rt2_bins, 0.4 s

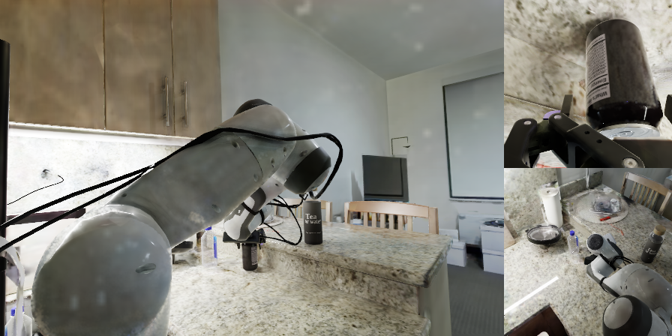R 637 427 259, 49 31 -81, -53 85 0, 88. Camera -89 -318 567, 71 70 3, 70 -71 -4

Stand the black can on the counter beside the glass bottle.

0 128 128 128 128 128 128 1
